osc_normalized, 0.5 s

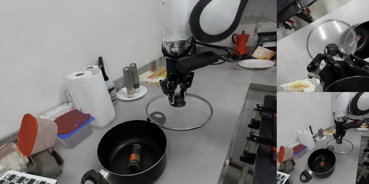R 448 154 197, 1 0 -100, 43 90 1, 47. Camera 234 589 483, 61 -65 -45, -77 -62 -14

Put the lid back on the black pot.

[0.132, 0.335, 0.000, 0.000, 0.000, 0.000, 0.85]
